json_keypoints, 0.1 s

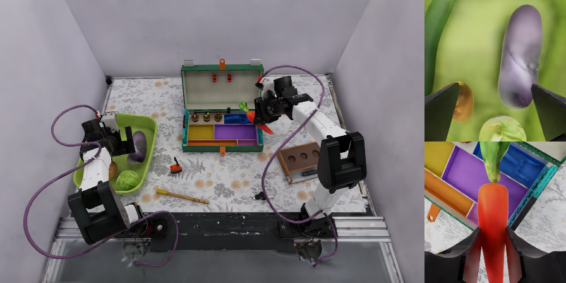R 387 -145 144, 45 49 -75, 51 -83 -23, 27. L 283 398 107, 65 7 -76, 14 -99 4, 93. Camera -209 11 972, 51 3 -86, 1 -100 -3
{"right": {"points": [332.9, -203.2, 234.3, 374.7, -125.2, 149.9, 398.5, -163.8, 138.9]}, "left": {"points": [205.1, 389.7, 197.6, 291.4, 341.5, 109.0, 275.3, 453.7, 104.8]}}

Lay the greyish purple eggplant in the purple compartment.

{"right": {"points": [344.2, -180.3, 235.6, 380.1, -98.6, 154.7, 394.2, -112.6, 149.4]}, "left": {"points": [213.4, 386.5, 157.6, 296.7, 314.1, 83.7, 299.0, 426.0, 64.0]}}
